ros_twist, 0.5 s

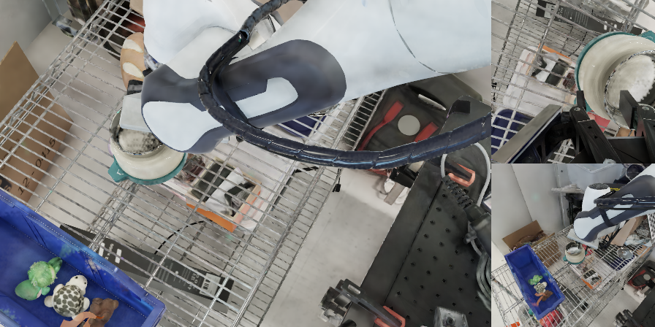R 704 84 107, 13 8 -99, 86 49 15, 40. Camera 378 373 866, 23 -35 -91, -83 -55 0

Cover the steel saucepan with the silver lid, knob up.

twist: {linear: {x: -0.084, y: -0.206, z: -0.017}, angular: {x: -0.06, y: 0.11, z: 0.00}}
gripper: {position: 0.040}
